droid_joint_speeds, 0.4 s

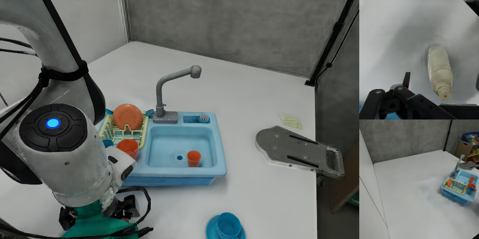R joints -20 31 8 -146 81 179 -129, 348 -123 62, 8 9 -99, -60 80 2, 88. Camera 211 -355 566, 70 31 -64, 42 -91 2

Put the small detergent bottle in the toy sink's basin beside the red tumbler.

[-0.02, 0.02, 0.02, 0.03, 0.12, 0.01, -0.13, 0.63]
